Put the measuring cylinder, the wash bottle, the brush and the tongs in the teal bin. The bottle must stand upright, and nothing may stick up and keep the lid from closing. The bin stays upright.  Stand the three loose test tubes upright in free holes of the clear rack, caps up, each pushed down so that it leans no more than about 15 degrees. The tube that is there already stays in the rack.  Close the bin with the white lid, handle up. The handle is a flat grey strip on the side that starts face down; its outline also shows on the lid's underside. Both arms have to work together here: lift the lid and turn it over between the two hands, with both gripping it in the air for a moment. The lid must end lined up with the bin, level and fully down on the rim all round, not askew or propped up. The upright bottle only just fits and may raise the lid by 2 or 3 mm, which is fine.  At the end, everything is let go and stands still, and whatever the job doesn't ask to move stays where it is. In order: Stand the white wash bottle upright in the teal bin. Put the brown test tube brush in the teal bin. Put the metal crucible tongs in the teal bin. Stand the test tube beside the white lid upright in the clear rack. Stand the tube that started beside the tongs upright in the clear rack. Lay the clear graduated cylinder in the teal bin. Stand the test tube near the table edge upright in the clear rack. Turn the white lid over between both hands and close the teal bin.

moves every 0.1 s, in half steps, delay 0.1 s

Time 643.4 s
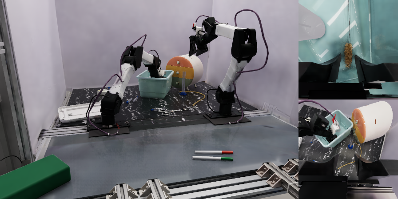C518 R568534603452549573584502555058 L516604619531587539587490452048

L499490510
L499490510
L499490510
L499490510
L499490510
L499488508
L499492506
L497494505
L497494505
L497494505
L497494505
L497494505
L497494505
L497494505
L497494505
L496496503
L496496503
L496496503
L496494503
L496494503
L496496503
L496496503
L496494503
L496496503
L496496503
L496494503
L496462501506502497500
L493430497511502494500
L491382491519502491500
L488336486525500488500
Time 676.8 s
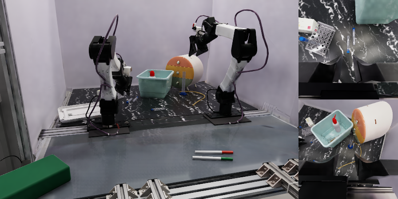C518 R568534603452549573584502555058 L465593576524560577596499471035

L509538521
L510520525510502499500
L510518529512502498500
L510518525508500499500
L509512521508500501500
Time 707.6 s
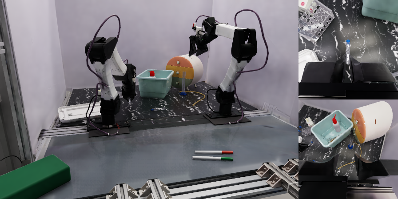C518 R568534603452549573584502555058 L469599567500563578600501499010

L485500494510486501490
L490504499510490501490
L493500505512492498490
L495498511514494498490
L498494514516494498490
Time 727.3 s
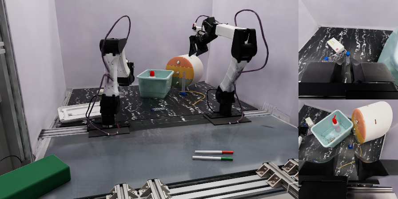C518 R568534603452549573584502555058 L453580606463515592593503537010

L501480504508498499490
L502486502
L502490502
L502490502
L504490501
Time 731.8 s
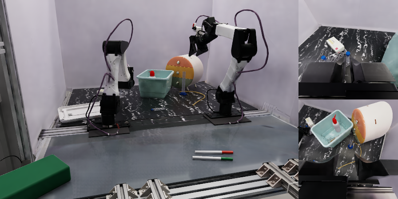C518 R568534603452549573584502555058 L452587606461513591592502539010

L502508502
L502506502
L502510502
L502512502
L502508502
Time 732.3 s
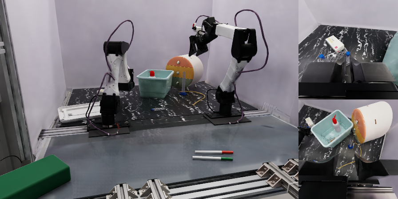C518 R568534603452549573584502555058 L452589606461512591592502539010

L502510500
L502510502
L502506502
L502506502
L502506500
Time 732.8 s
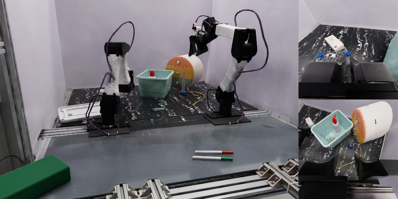C518 R568534603452549573584502555058 L452590606461511591592501539010

L502506500
L502506500
L502506500
L502506500
L502506500
L502506500
L502506498
L502506498
L500506498
L500506498
L500506498
L500506498
L500506498
L500506498
L500506498
L500506498
L500506498
L500506498
L500506500
L500506500
L500506500
L502504500
L500504500
R498518502506508499500 L500504498498498502514
R492538503510516501500 L500502500
R487564506516528502500 L502500500498500502516
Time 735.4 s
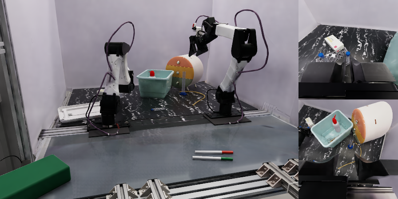C518 R567539602453549574584500554058 L452592606461512591592502539023

R486572512521538505500 L502490502500500500505
R495540521523536507500 L503480504
R500532530528544510500 L501478504
R501530536532548512500 L503474504508498499500
R500524526528540512500 L503472506508498499500
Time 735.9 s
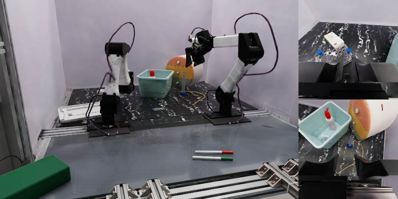C518 R563555602467544584592495539058 L451594606461515591592504539026

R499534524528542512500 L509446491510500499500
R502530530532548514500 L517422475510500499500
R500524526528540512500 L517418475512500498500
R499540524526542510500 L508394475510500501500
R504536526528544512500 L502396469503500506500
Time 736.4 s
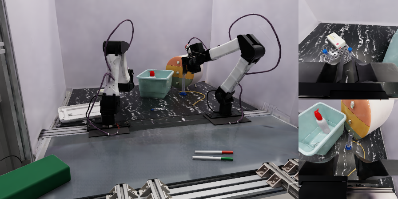C518 R562564604481535592597492523058 L452587602462513591592503538026

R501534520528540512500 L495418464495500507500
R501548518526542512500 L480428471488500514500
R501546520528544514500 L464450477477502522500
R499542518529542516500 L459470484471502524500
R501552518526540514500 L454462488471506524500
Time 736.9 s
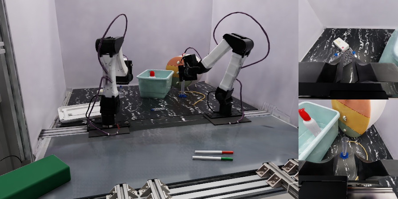C518 R559580607500524597599490503058 L446578595460522589591517537026

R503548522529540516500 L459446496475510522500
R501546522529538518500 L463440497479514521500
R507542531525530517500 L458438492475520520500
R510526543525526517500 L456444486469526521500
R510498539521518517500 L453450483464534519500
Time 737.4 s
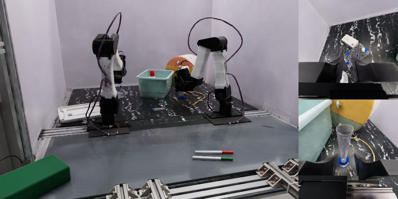C518 R558593610513516598599491489058 L437575592461534586590532528026

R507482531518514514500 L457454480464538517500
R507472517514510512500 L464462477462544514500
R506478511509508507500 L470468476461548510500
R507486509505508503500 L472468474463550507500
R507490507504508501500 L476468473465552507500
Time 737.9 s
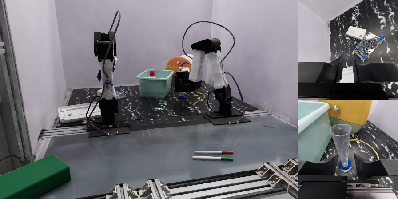C518 R557592613515511598599497486058 L424574587474555579591541501026

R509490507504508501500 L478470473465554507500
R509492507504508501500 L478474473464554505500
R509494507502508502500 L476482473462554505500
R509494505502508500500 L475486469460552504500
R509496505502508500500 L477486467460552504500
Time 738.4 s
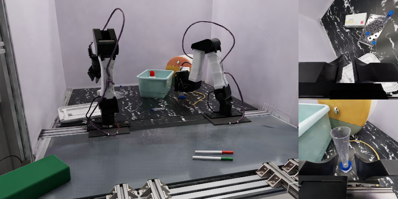C518 R557591613515510598599498485058 L415573581491574567587539469026

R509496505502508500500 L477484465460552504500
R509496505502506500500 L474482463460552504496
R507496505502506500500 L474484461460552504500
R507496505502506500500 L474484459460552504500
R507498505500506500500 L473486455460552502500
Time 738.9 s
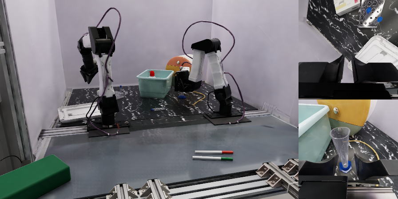C518 R558591613515510598599499485058 L405573576503589546574529440023

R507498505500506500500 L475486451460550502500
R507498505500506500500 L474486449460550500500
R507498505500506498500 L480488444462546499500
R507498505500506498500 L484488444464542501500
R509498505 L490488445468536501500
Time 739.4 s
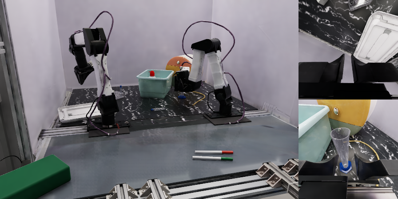C518 R557591614515510598599499485058 L398574570513596523556512418023

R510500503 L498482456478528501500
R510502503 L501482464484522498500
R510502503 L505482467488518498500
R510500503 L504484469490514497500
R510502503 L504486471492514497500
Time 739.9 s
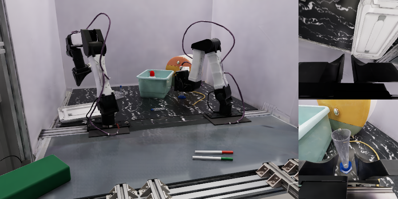C518 R557591614515510598599499485058 L397575564517598511545502411023

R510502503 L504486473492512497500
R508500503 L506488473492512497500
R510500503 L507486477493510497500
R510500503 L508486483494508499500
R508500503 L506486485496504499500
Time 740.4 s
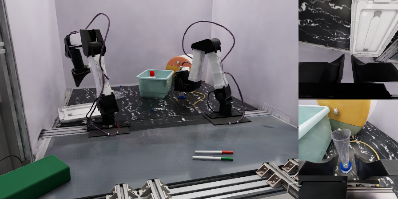C518 R557591614516510598599499485058 L397575561519598508542499409023

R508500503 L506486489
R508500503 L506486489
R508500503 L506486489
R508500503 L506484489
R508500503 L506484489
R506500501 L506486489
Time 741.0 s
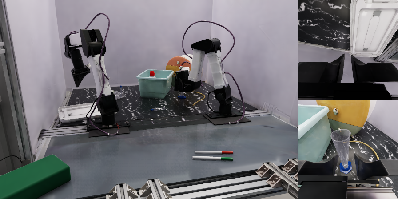C518 R558591614517510598599498483058 L397575561519598508541499409023

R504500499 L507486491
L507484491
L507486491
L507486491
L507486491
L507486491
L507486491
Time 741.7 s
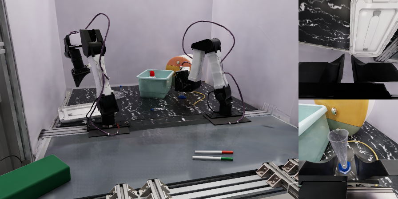C518 R559591614518510598598497482058 L397575561519598507541499409023

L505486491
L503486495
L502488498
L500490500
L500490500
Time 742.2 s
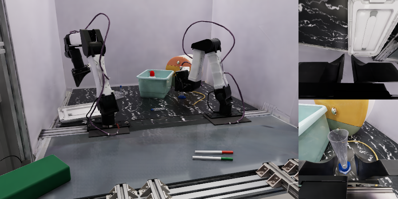C518 R559591614518510598598497482058 L398574560521598506541497409023

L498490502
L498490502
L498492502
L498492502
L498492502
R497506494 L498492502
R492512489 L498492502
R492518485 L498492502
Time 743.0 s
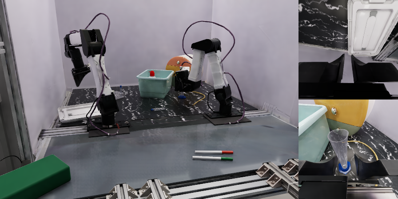C518 R559591614519510598598498482058 L398574560520598506541497409023

R491522483 L498492502
R491526481 L500494502
R493530481 L500496500
R495528480
R495530480
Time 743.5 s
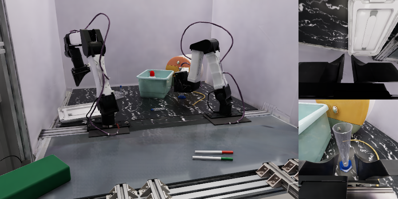C518 R557592612518509598598497482058 L398574560520598506541497409023

R497528482
R500524486
R502520488
R503518490
R503520490
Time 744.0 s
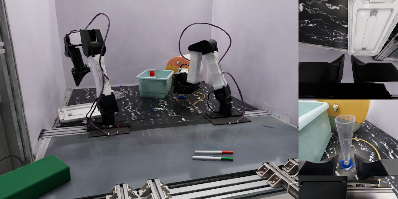C518 R556593611519509598598498481058 L398574560520598506541497409023

R503520490
R503520490
R503520490
R503520490
R503520490
R503514492
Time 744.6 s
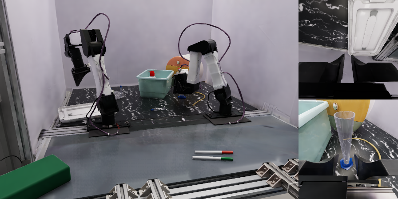C518 R556595611519510598598498482058 L398574560520598506541497409023

R501506496
R501506496
R501506496
R501506496
R501506496
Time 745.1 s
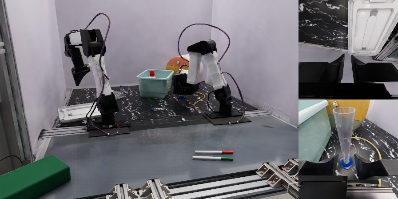C518 R556595610519510598598498482058 L398573560519598506541498409023

R503506495
R501506496
R501506496
R502506498
R502506498
R502506498
R502506498
R502506498
R502504498
R502502498
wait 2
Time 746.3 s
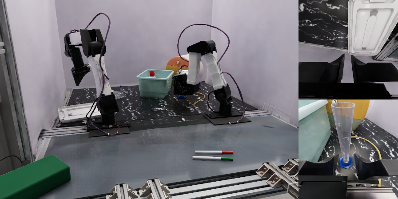C518 R557596610519510598598498482058 L398573560519598506541498409023

R500500498500500500460
R500500500500500500460
R500500500502500502460
R500500500500500500480
R502500500500500500482
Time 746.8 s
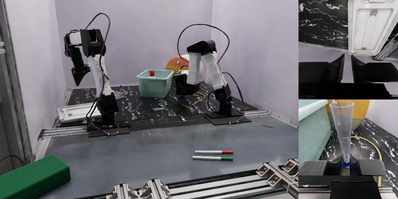C518 R556596610518510598598499482019 L398573560520598506541498409023

R502500500500500498482
R500500500500500498482
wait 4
R500468500
R500438500
R496396501495500505490
R492362503492498511490
R484348504480498517490
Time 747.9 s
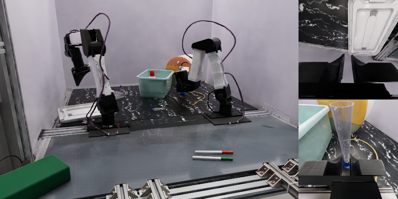C518 R556584610518510598598501481019 L398573560520598506541498409023

R480354505469496521490
R478378501454492519490
R481392497444490520490
R479406493439490525490
R474410488436490533490
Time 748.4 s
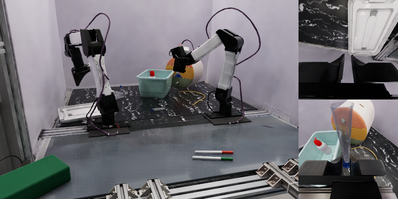C518 R548556614513524596597516483019 L398573560520598506541498409023

R467434483437492537490
R465470479435492538490
R459526480432492532490
R455550480432490530490
R445542484438492535490
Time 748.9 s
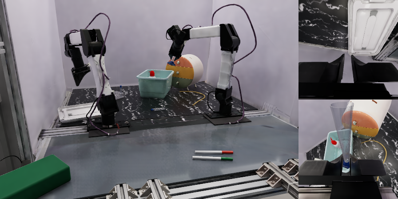C518 R537546615498556583592534479019 L398573560520598506541498409023

R437524485443494541490
R424518491448494544490
R416518494450496546490
R442516492460498534490
R444514492464498531490
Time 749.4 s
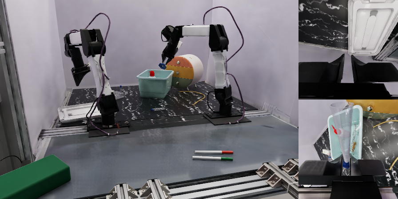C518 R523551615483573567584545472019 L398573560520598506541498409023

R450508493470498529490
R447500500474500530490
R454500503477500525490
R462498501479500521490
R470494502482500519490
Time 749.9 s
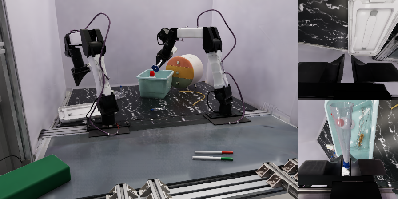C518 R513556615473579555579551465019 L398573560520598506541498409023

R476490501486500516490
R482490503488500514490
R484488502490502514490
R484488504492502513490
R486488504492502513490
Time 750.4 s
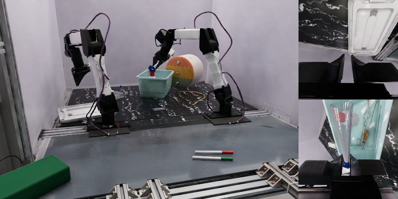C518 R509558615469581550576552462019 L398573560519598506541498409023

R484486504492500511490
R489482506494500511490
R493480505495500509490
R500480500497500507490
R502480502497500507490
